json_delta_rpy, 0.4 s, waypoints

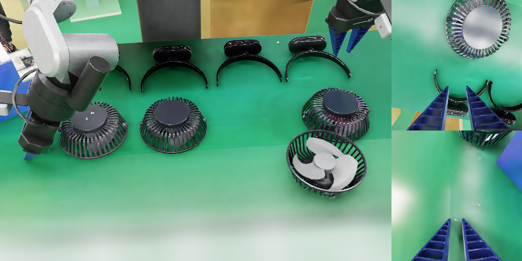R 458 -322 13, 2 -61 -79, -100 0 -2, 22. L 306 360 109, 2 1 -100, 27 -96 0, 32. Camera 972 -6 624, -67 4 -75, 7 100 -1

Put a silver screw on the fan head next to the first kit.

{"right": {"position": {"x": -0.2, "y": 0.5, "z": -0.2}, "rotation": {"roll": -0.1, "pitch": 0.0, "yaw": 0.0}, "grip": 0.00}, "left": {"position": {"x": -105.2, "y": 17.0, "z": -19.1}, "rotation": {"roll": -1.4, "pitch": 6.5, "yaw": 0.7}, "grip": 0.20}}
